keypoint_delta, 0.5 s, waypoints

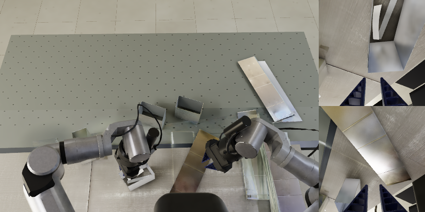R 175 1019 269, -33 95 0, 50 17 -85, 19. L -145 1040 244, -21 97 -10, 52 2 -85, 24. Camera 1174, 0 89 46, 100 0 0

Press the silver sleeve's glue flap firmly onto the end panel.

R500500500498499504502501496 L500509507486497501499499498
